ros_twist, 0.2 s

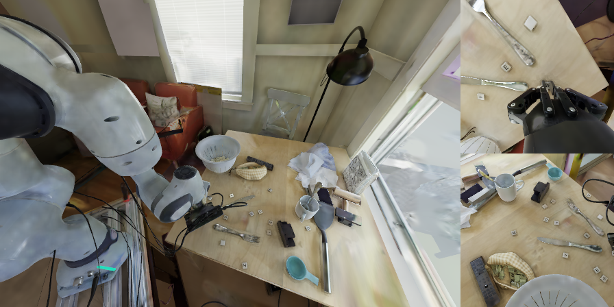R 347 -31 17, 0 0 -100, -100 0 0, 17. Camera 330 -358 709, 35 64 -68, 87 -49 -2

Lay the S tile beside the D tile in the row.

twist: {linear: {x: 0.000, y: 0.001, z: -0.003}, angular: {x: 0.00, y: 0.00, z: 0.00}}
gripper: {position: 0.000}
